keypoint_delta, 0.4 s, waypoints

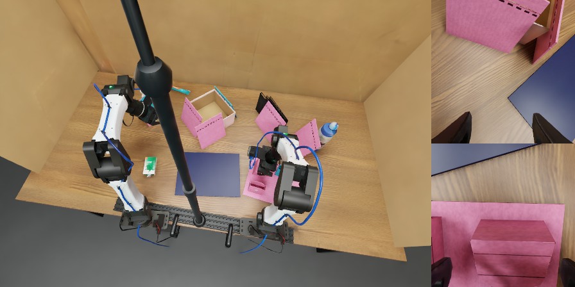R 222 937 379, -23 97 2, 29 5 96, 87. L -229 788 531, 54 82 18, 70 -32 -63, 47. Camera 1003, 1 89 46, 100 -1 0

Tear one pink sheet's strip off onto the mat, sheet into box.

R504444503433466543405457502 L544505493495503483511499488
